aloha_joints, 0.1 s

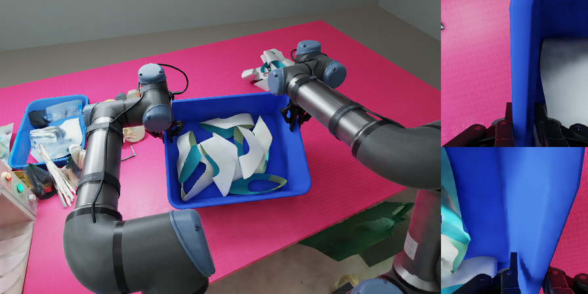R joints -97 -113 -77 -90 92 12, 583 -494 227, -17 5 -98, -33 -94 1, 23. L joints -104 -133 -50 -81 90 4, 749 -28 223, 11 -4 -99, -33 -94 0, 24. Camera 48 98 943, 60 -30 -74, -45 -90 0
[-1.820, -2.313, -0.874, -1.407, 1.565, 0.073, 0.27, -1.685, -1.966, -1.344, -1.576, 1.610, 0.210, 0.26]

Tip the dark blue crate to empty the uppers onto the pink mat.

[-1.832, -2.298, -0.891, -1.381, 1.564, 0.041, 0.00, -1.699, -1.970, -1.328, -1.564, 1.601, 0.176, 0.00]
